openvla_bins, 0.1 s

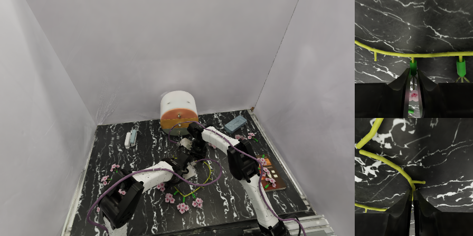R 134 243 980, -14 73 67, 28 -62 74, 5. L -47 335 877, 0 48 88, 41 80 -44, 9. Camera 892, -3 -70 -72

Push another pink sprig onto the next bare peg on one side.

128 127 128 129 129 128 0 126 129 128 127 127 129 0
